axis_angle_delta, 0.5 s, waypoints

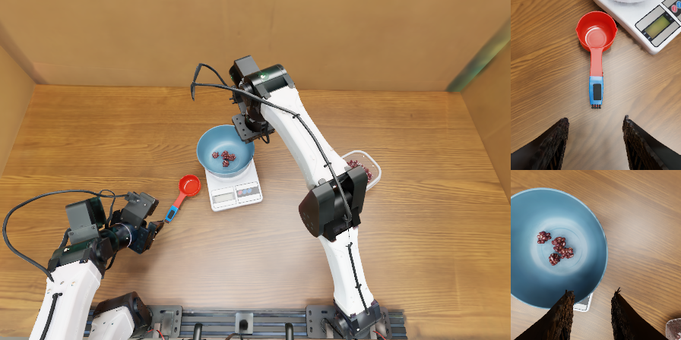R 441 -13 173, 21 12 -97, 46 -89 0, 30. L 231 242 86, 55 -31 -77, -48 -88 0, 51. Camera 13 -18 799, 46 -1 -89, 0 -100 1

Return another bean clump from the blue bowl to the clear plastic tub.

right position: -4.2 5.3 -4.9; rotation: -0.30 0.49 0.82 9.9
left rotation: -0.52 -0.07 0.85 0.1; gripper: 5.0
